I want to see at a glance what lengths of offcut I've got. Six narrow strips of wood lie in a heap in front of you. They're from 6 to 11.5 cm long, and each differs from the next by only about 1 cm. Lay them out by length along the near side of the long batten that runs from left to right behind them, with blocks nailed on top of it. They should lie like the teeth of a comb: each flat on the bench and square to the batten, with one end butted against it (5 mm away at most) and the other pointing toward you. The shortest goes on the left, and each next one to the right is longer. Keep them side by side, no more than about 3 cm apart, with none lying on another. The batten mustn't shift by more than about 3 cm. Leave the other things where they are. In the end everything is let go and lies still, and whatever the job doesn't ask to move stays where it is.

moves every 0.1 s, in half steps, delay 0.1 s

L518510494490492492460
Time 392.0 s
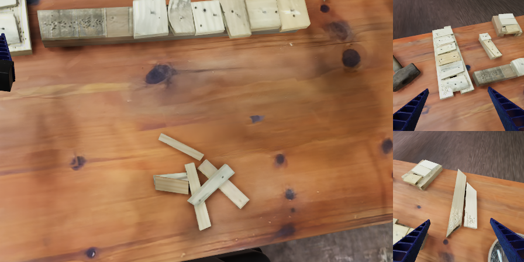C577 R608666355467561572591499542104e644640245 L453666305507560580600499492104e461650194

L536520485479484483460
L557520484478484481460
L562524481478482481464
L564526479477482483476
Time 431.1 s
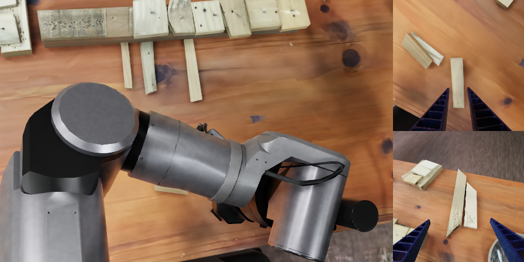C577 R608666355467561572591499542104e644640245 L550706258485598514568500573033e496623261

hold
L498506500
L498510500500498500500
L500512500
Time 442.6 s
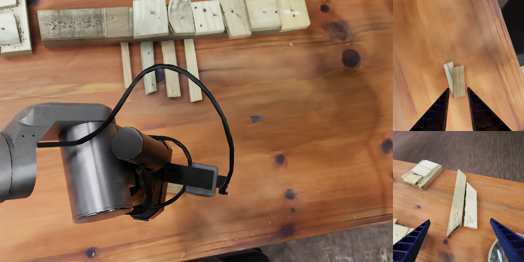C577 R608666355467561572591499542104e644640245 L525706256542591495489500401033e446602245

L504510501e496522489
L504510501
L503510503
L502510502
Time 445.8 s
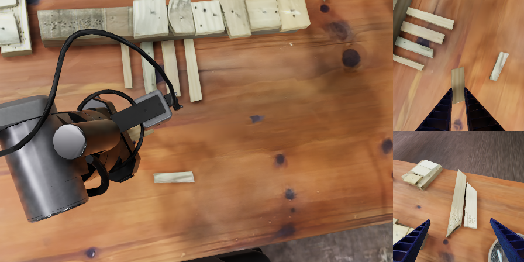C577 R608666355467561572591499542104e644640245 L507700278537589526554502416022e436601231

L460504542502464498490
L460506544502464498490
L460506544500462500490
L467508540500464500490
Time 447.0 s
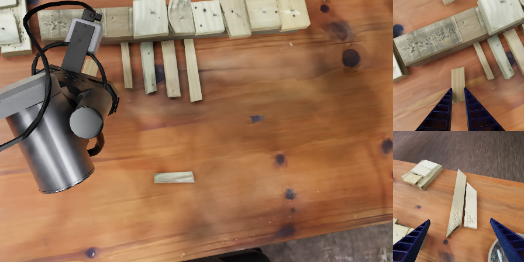C577 R608666355467561572591499542104e644640245 L491704300507588547599501483022e440614230

L496506507500480500490
L494508511500472498490
L498508508498480498490
L496508507498478500490
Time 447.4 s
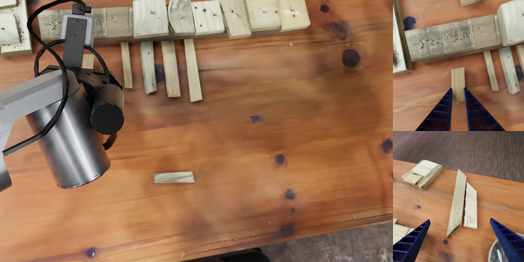C577 R608666355467561572591499542104e644640245 L490705302501588548600500498022e442618232

L496506507500470500490
L500504508500478498490
L499506506500492500490
L495508505e505512497
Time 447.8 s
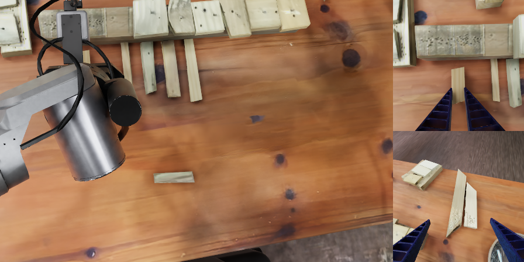C577 R608666355467561572591499542104e644640245 L489706303494588547599500513022e445621234

L497506503
hold
hold
hold
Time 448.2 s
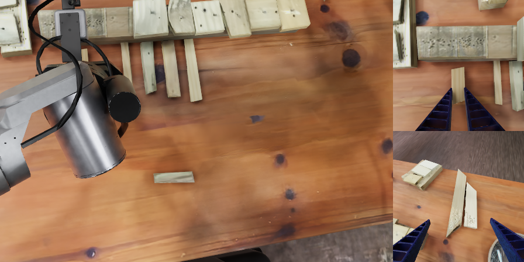C577 R608666355467561572591499542104e644640245 L489707304493588547599500513022e445622233

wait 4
L501504504
L500506508
L501504506
L500504508
L502506509500498498490
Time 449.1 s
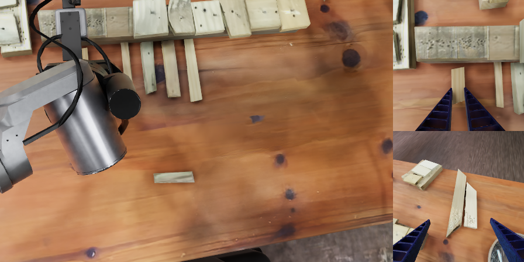C577 R608666355467561572591499542104e644640245 L488708305493588547599500513022e446623234

L500508508
L501508506
L500504502
hold
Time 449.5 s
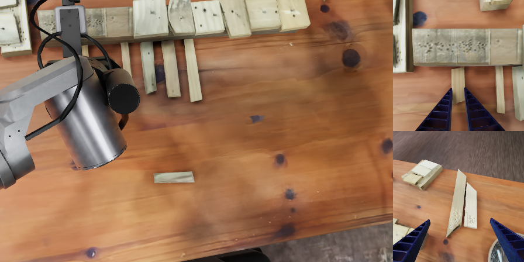C577 R608666355467561572591499542104e644640245 L488709306493588547599500514022e447624234

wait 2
L500500500500500500514
L500500500500500500513
L500496500500500500510
L500494500
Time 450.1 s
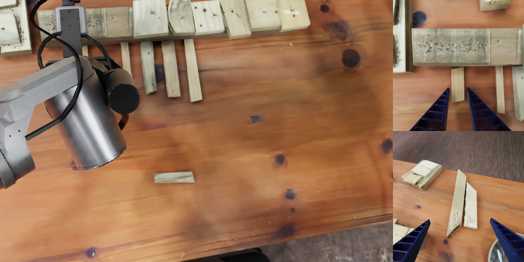C577 R608666355467561572591499542104e644640245 L489709306494588547599500514033e447623234

L505478495
L511462488
L531466472500516500500
L544478456500530502500
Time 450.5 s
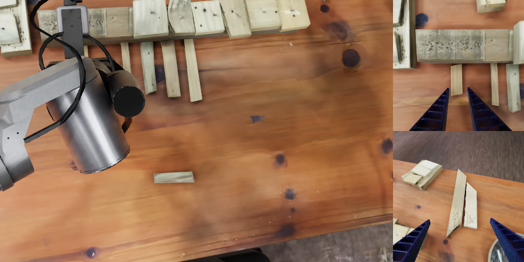C577 R608666355467561572591499542104e644640245 L491704303495588548600500510033e445622234

L532490464498522502500
L531496462498522502500
L539498451500528502500
L536500459500522500500e495508485
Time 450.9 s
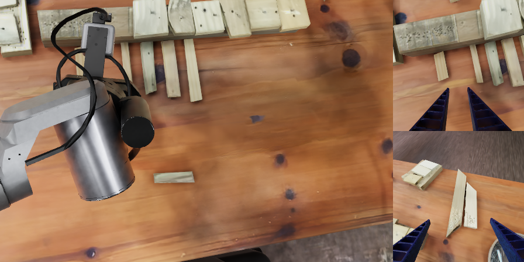C577 R608666355467561572591499542104e644640245 L499702295503588547600502490033e444620232

L536502457498522500500
L543500452498528502500
L536500459498524500500
L534500458500526500500
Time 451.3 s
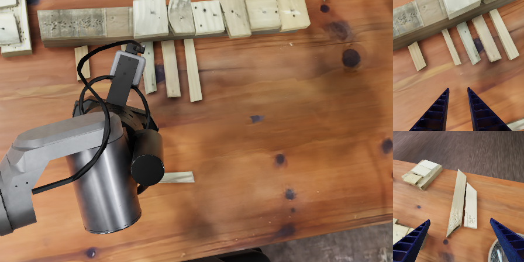C577 R608666355467561572591499542104e644640245 L507702286511589545596501473033e443621230

L542500450500532502500
L531500462498522502500
L527500469498522500500
L535500463498532500500
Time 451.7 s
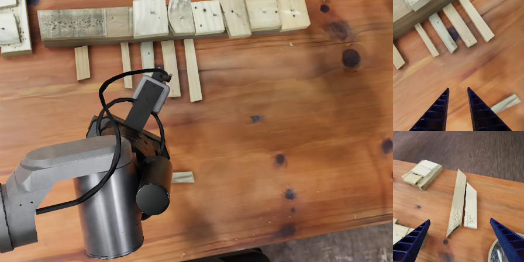C577 R608666355467561572591499542104e644640245 L514703278518589542589502455033e443621230

L536502457498536502500
L532502464500536502500e498502498
L528502467498538500500e498498498
L527504469496536499500
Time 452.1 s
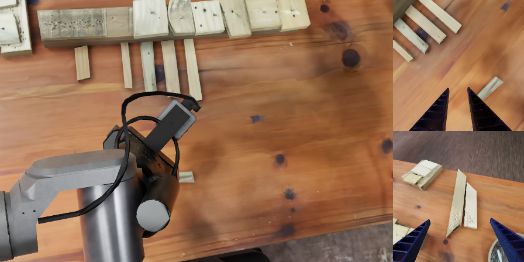C577 R608666355467561572591499542104e644640245 L521703270529590533573502432033e442620231

L519504478498536502500
L517506479500536502500
L512506484500534502500
L512506484498534502500
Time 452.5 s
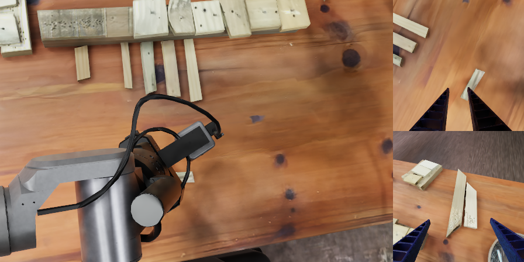C577 R608666355467561572591499542104e644640245 L525704264536590523551501414033e442617233

L503502497500520500500
L501504496500520500500
L504506491500526502500
L503504497500520502500
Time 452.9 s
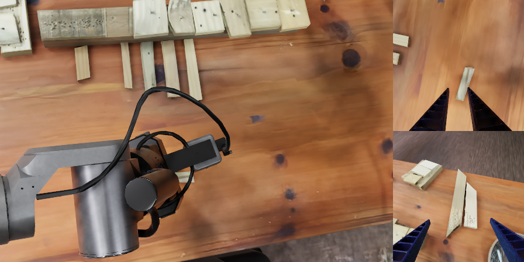C577 R608666355467561572591499542104e644640245 L526705262539591516534501406033e443615235

L507504495498522500500
L508504493498528500500e506496511
L502502498500520500500e505500507
L504502499500522500500
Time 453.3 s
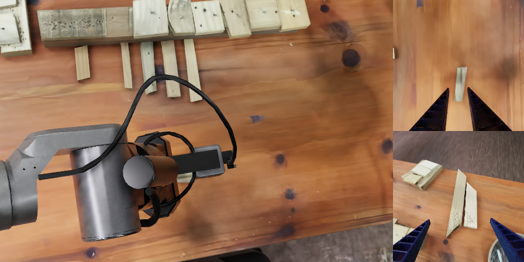C577 R608666355467561572591499542104e644640245 L528706261542591508518500402033e444613238

L505504495500534500500
L504502501500520500500
L499502504
hold
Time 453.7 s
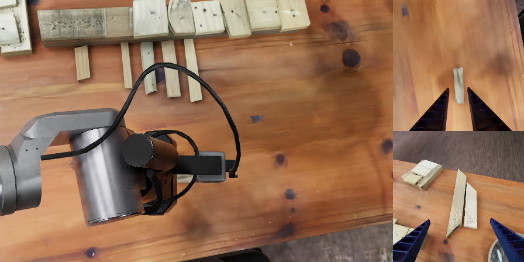C577 R608666355467561572591499542104e644640245 L528706260542591502503500400033e445611241

hold
L502504498
L504508499500498500500
L504512499
L502510498
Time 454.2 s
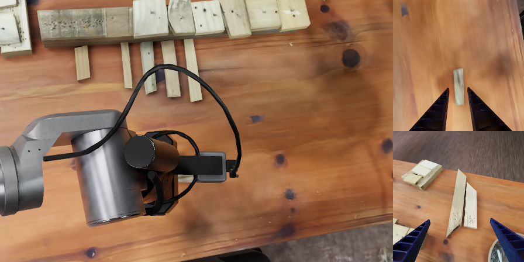C577 R608666355467561572591499542104e644640245 L529708260542591502504500400033e446612241

L502508498500496500500
L502510500
L502510498
L500510500
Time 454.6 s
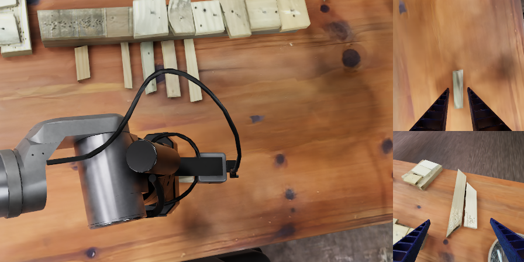C577 R608666355467561572591499542104e644640245 L529709260542591503506500400033e446614240

L500512500
L500508500
hold
hold
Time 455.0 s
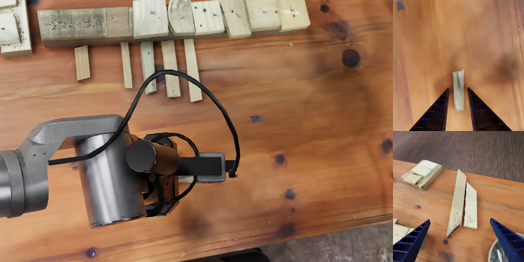C577 R608666355467561572591499542104e644640245 L529711260542591503506500400033e447615240

hold
L500500500500500500466
L500500500500498500466
L500500500500498500481
